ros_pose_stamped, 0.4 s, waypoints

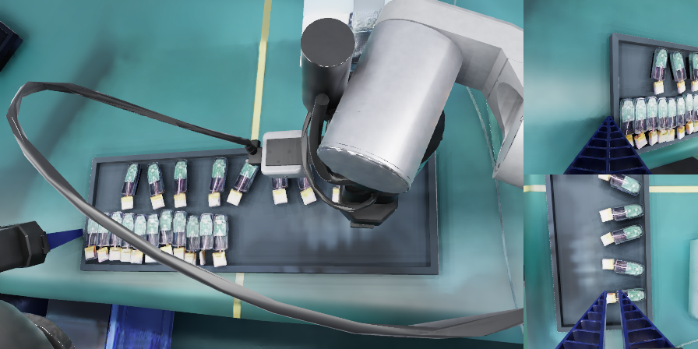R 307 -62 61, -1 34 -94, 100 3 0, 18. L 240 348 18, 41 -32 -85, 5 -93 37, 0. Camera 151 -198 720, 23 36 -91, 9 -93 -34
right_pose: {position: {x: 0.3068, y: -0.0621, z: 0.0608}, orientation: {x: -0.685, y: -0.708, z: -0.119, w: 0.124}}
right_gripper: {position: 0.0175}
left_pose: {position: {x: 0.2402, y: 0.3485, z: 0.0180}, orientation: {x: 0.961, y: 0.062, z: 0.200, w: 0.182}}
left_gripper: {position: 0.0000}

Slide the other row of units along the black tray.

right_pose: {position: {x: 0.3188, y: -0.0893, z: 0.0562}, orientation: {x: -0.690, y: -0.703, z: -0.121, w: 0.123}}
right_gripper: {position: 0.0170}
left_pose: {position: {x: 0.2402, y: 0.3486, z: 0.0180}, orientation: {x: 0.961, y: 0.062, z: 0.200, w: 0.181}}
